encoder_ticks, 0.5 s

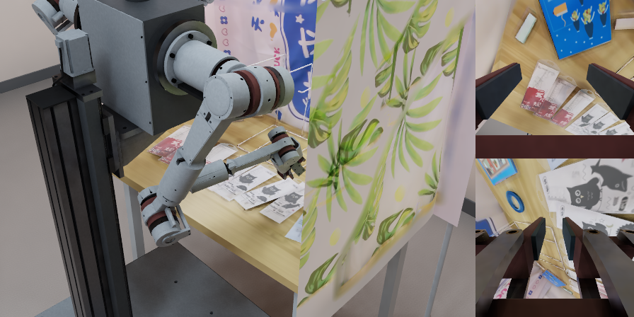R joints 79 -115 -80 -117 7 74 73, 384 -158 98, 56 29 -77, -83 17 -54, 22. L joints -115 -102 90 -110 14 135 -36, 464 396 177, -1 -2 -100, 65 -76 1, 78. Camera -716 -1126 1104, 56 62 -55, 74 -67 0
2948,738,1143,713,2125,2886,2874,22,744,885,3073,796,2208,3583,1641,78

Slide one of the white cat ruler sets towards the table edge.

3238,745,1178,980,2122,3214,3068,22,740,885,3072,800,2207,3583,1641,78
